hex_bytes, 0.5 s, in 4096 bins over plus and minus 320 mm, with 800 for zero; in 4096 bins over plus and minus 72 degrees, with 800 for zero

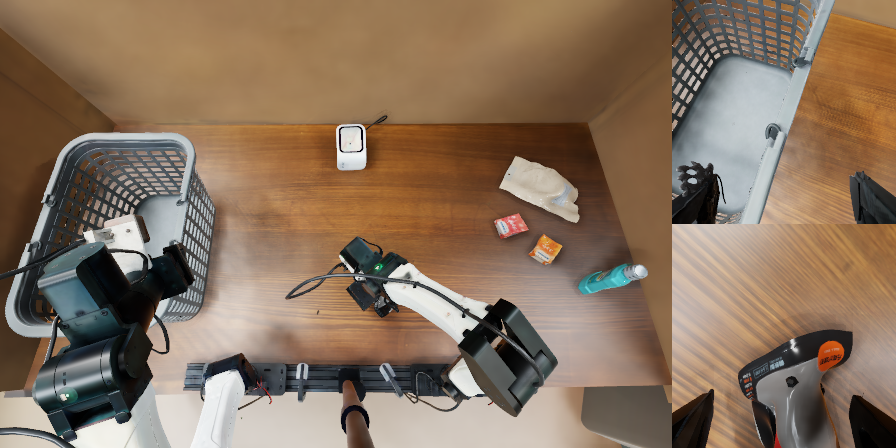R 82 853 152, -6 99 8, 75 -1 66, 73. L -299 520 144, -24 69 68, 94 0 33, 72. Camera 885, 0 93 36, 100 0 0

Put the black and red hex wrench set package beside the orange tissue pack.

7FB7FE8038017FF8004E48008008008008008004F5
